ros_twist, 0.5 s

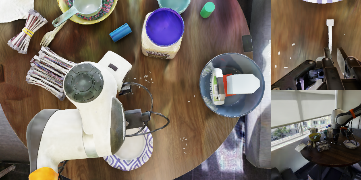R 643 32 25, -2 -2 -100, -21 98 -1, 16. Camera 614 -64 852, 5 3 -100, 0 -100 -3

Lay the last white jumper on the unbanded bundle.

twist: {linear: {x: 0.000, y: 0.000, z: 0.001}, angular: {x: 0.00, y: -0.01, z: 0.00}}
gripper: {position: 0.016}
